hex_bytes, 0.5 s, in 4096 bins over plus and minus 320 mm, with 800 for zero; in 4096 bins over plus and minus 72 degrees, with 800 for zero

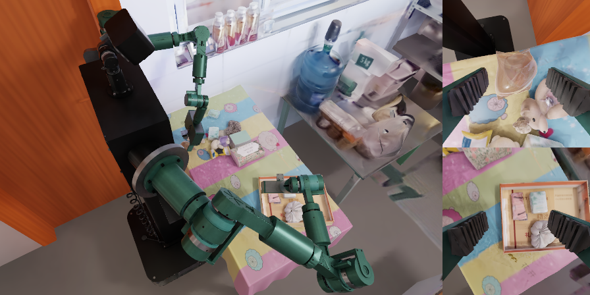R 230 1060 551, 2 90 43, 100 -2 -1, 79. L -171 1180 874, -33 94 -8, -28 -2 96, 75. Camera 1230, 0 81 58, 100 0 0

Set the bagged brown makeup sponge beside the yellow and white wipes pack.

8008008008008008000017FF7FD83B800800800107
